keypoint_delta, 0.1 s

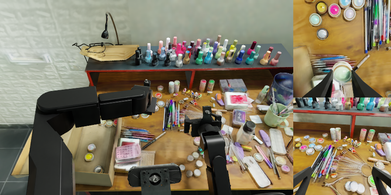R 202 696 507, -9 32 94, 99 -1 10, 99. L -22 710 543, 5 97 25, 98 0 -19, 30. Camera 855, -1 75 66, 100 2 0

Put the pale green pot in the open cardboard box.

R500500500504500500495500500 L498498499472500506531500495
